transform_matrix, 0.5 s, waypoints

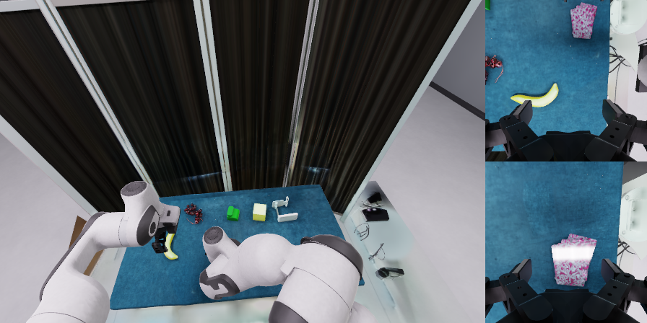R 278 46 103, 0 0 -100, -100 0 0, 85. L 330 246 312, -1 -1 -100, -100 2 1, 85. Camera -46 -65 1108, 70 -1 -71, -4 -100 -4
right matrix: -0.001 -1.000 -0.001 0.278 -1.000 0.001 0.001 0.046 -0.001 0.001 -1.000 0.103; gripper: 0.085
left matrix: -0.019 -1.000 -0.013 0.330 -1.000 0.019 -0.005 0.246 0.005 0.013 -1.000 0.312; gripper: 0.085

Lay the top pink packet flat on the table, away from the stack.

right matrix: -0.002 -1.000 0.003 0.271 -1.000 0.002 -0.001 0.086 0.001 -0.003 -1.000 0.057
